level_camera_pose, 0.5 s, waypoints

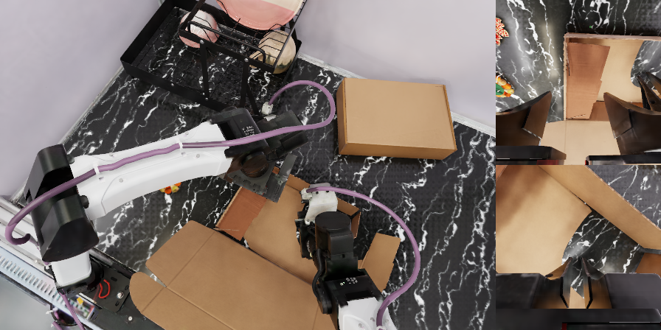R 133 730 118, -10 74 66, 99 -1 16, 15. L 2 656 201, 10 98 19, 90 -1 -43, 85. Camera 750, -1 94 35, 100 1 0
R533682279490574566599499516015 L501664300510598519590499457085

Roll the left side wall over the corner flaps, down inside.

R532683278489576564599500517016 L499665297507599514588501452086
